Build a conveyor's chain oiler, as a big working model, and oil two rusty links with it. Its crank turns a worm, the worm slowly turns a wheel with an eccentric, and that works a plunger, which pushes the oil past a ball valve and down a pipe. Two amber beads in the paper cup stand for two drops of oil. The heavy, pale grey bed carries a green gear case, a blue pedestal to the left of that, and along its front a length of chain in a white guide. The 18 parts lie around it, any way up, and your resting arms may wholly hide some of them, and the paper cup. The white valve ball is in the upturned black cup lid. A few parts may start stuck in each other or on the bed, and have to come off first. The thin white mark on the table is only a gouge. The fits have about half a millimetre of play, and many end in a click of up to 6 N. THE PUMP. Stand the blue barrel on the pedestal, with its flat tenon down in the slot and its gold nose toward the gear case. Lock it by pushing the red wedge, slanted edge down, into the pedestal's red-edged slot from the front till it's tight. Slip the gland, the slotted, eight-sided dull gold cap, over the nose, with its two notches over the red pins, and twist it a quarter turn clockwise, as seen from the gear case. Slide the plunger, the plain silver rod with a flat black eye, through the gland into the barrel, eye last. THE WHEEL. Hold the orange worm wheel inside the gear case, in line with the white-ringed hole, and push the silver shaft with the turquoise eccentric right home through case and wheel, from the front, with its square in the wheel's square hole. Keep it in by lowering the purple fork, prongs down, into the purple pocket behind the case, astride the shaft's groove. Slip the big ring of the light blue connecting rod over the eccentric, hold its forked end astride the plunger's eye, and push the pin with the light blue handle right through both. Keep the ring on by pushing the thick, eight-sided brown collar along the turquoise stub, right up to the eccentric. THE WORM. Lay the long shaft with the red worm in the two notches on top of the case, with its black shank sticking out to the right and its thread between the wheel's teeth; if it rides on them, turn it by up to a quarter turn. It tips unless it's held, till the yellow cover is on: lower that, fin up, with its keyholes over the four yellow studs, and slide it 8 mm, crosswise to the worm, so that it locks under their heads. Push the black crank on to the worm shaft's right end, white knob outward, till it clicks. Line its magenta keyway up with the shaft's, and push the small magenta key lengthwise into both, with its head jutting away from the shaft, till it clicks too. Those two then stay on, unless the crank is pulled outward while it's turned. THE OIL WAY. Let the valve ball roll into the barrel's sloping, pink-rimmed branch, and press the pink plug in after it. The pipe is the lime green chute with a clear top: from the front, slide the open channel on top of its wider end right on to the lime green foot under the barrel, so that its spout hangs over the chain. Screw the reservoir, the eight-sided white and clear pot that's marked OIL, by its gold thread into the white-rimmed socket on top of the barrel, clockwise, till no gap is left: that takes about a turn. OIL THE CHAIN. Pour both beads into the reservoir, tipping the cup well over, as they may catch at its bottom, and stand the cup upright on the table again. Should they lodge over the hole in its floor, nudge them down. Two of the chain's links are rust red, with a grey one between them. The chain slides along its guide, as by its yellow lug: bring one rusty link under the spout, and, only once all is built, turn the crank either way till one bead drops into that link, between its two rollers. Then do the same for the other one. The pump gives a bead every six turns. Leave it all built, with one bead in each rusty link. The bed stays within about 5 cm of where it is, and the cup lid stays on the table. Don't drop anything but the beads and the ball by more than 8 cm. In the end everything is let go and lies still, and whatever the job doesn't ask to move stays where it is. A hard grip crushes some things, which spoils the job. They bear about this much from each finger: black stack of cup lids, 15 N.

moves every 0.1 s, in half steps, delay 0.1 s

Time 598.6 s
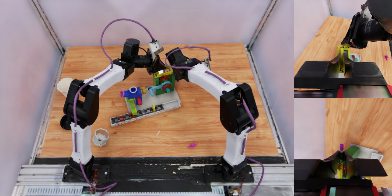C559 R535706410527571565522561424018 L517693407592529525527498404008

R503514495 L499522506
R503516495 L499526506
R503514495 L499528506
R503516495 L499532506
R503514495 L499532506
R503514495 L499532506
R503514495 L499532506
R503516495 L499532506
R503516495 L499532506
R503514495 L497528505
R503514495 L497524501496496502493
R503516495 L496520500495496504493
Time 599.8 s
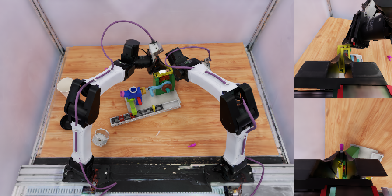C559 R535706410527571565522561424018 L518694408593527525526501403008

R503514495 L496520500494496506493
R503514495 L493520501493496505493
R503516495 L494520499493496505493
R503514495 L494520499493496505493
R503516495 L495520497493498505493
R503516495 L495518497493498505493
R503514495 L495518497493498505493
R503514495 L498518496493498505493
R503514495 L497518498493498505493
R503514495 L495518497493498505493
R503516495 L495516497494498503493
R503516495 L498516496494498503493
R503514495 L497514498495498504493
R503514495 L497514498495498504493
R503516495 L497514498495498504493
R503514495 L497514498495498504493
R503514495 L497514498495498504493
R503514495 L496514500495498504493
R503514495 L496514500495498504493
R503516495 L496514500495498504493
R503516495 L496514500495498504493
R503516495 L495510497494496503493
R503514495 L496508495494494503493
R503514495 L495508493494494503493
R503514495 L494508494494494503493
R503516495 L491508495495492504493
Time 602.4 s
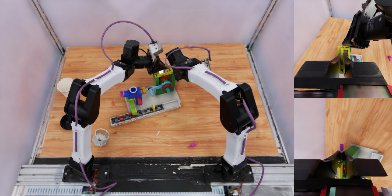C559 R535706410527571565522561424018 L518694408593527525526501404008

R503514495 L492508493496492502493
R503516495 L492510493496494502493
R503514495 L491512495496494502493
R503514495 L492512493496496502493
R503514495 L494514494496496502493
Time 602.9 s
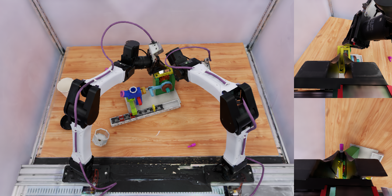C559 R535706410527571565522561424018 L518694408592527527528501404008

R503514495 L494514494496496502493
R503514495 L494514494495498502493
R503514495 L491514495495498502493
R503514495 L494514494495498502493
R503514495 L495514493
R503514495 L495514493
R503516495 L495514493
R503514495 L495514493
R503514495 L498514492
R503514495 L498514492
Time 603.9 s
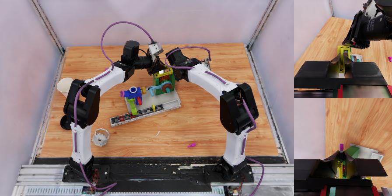C559 R535706410527571565522561424018 L517694408592527528529501404008

R503516495 L498514492
R503514495 L495514493
R503514495 L495514493
R503514495 L495510493
R503514495 L498508492
R503514495 L498506492
R503514495 L498502492
R503514495 L495502493
R503514495 L495504493
R503514495 L497506494
R503514495 L498510492
R503514495 L498512492
R503514495 L497516494
R503514495 L497516494
R503514495 L497516494
R503514495 L497516494
R503514495 L497516494
R503516495 L497516494
R503516495 L497516494
R503516495 L497516494
R503514495 L497516494
R503516495 L497516494
R503514495 L497516494
R503516495 L497516494
R503514495 L497516494
R503514495 L497516494
R503516495 L497514494495496502493
R503514495 L497514494494494503493
R503514495 L496512495494502503493
R503516495 L492512498494508503493
R503516495 L496512495494504503493
R503514495 L500512491495500502493
R503514495 L499514493495502502493
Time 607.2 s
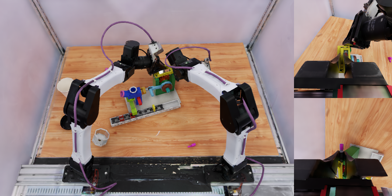C559 R535706410527571565522561424018 L517694408592527528530500404008

R503514495 L499514493495504502493
R503514495 L497514494
R503514495 L499514493495504502493
R503516495 L499514493
R503516495 L499514493
R503514495 L499514493
R503514495 L499514493
R503514495 L498514495
R503514495 L498514495
R503514495 L498514495
R503516495 L498514495
R503514495 L498514495
R503516495 L498514495
R503514495 L498514495
R503514495 L500514491495504502493
R503514495 L500514488492506502493
R503514495 L502514485492508502493
R503514495 L503516483489510503493
R503514495 L505506487493504501493
R503516495 L507498488494496499493
R503514495 L504500489494498499493
